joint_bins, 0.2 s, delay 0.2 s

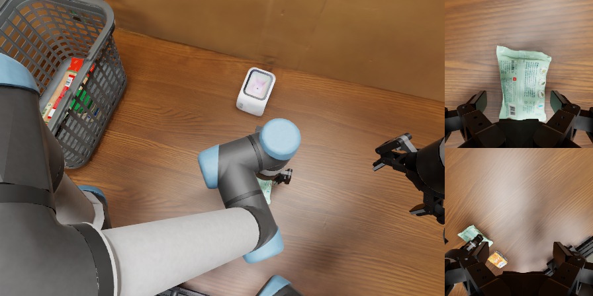R joints -204 -117 116 -89 -90 19, 325 -246 325, -3 1 -100, -67 -74 1, 85. L joints -235 -77 130 -142 -90 -55, 357 -25 49, -1 1 -100, 1 -100 -1, 85. Camera 141 24 820, 33 9 -94, 26 -97 0

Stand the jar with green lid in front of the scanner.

128 128 128 128 128 128 255 146 107 129 147 128 134 255
